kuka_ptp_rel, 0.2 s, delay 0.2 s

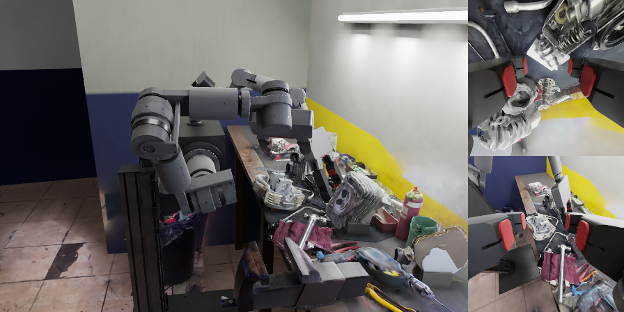R joints 102 61 79 100 24 75 -81, 375 -161 319, 31 76 -58, 92 -38 0, 106. L joints -51 96 65 -67 -2 -49 25, 652 15 33, 32 -35 -88, 74 68 0, 106. Torso joints 580. Base. Head 0 45. Camera 22 -1324 724, 14 93 -34, 99 -15 0

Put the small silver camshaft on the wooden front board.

L: PTP_REL {A1 0.09, A2 0.00, A3 0.00, A4 -0.19, A5 0.03, A6 0.30, A7 0.01}
